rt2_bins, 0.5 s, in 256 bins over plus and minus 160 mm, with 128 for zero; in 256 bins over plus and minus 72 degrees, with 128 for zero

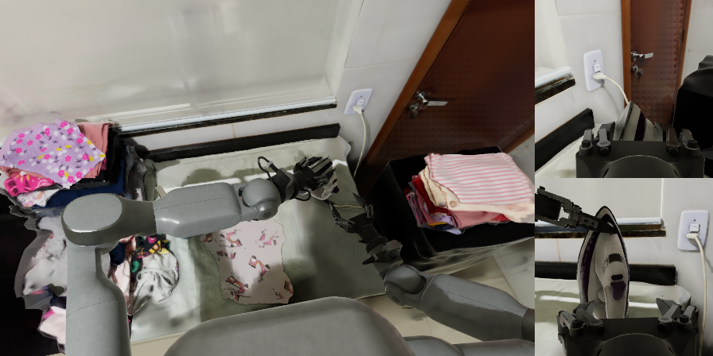R 438 -342 116, 95 21 -21, 22 -98 0, 88. L 524 -295 209, 48 -80 -36, -86 -51 0, 58. Camera 104 -32 958, 47 -9 -88, -18 -98 0

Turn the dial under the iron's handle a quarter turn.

0 132 131 123 128 126 129 1 128 128 128 128 128 128 154
